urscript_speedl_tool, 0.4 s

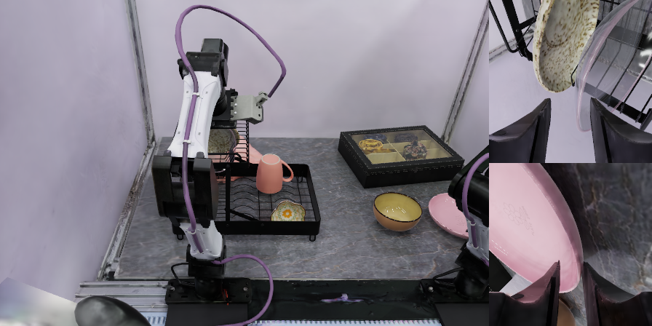R 623 759 799, 8 83 55, -13 55 -82, 21. L -97 456 878, 4 79 62, -3 62 -79, 35. Camera 790, 0 55 83, 100 0 0

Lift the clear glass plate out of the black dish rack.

speedl(in_tool([0.001, 0.000, -0.001, 0.00, 0.00, 0.00]), a=5) # right
rq_move(188) # right
speedl(in_tool([0.000, 0.000, 0.001, 0.00, 0.00, 0.00]), a=5) # left
rq_move(152) # left
